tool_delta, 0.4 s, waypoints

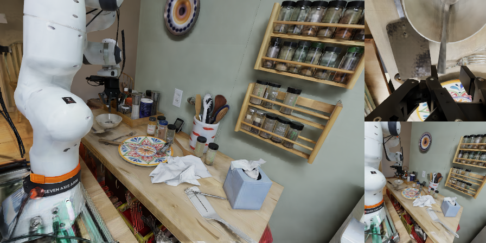R -308 371 907, 15 97 -19, 77 1 64, 36. Camera 507, 7 38 92, 98 -18 0

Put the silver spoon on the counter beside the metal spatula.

R504502576500500501499
